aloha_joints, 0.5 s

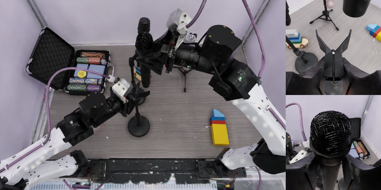R joints 44 79 106 -25 -26 -1, 219 22 530, 31 95 4, 95 -31 4, 37. L joints -52 49 47 -9 -5 -1, 212 57 298, 67 -71 -21, -73 -69 0, 24. Camera -159 12 964, 49 2 -87, 0 -100 -3
[-0.909, 0.858, 0.821, -0.162, -0.091, -0.014, 0.28, 0.776, 1.371, 1.851, -0.432, -0.461, -0.024, 0.43]

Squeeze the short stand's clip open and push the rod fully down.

[-0.919, 0.826, 0.597, -0.098, -0.098, -0.014, 0.00, 0.826, 1.188, 1.756, -0.590, -0.405, -0.012, 0.00]
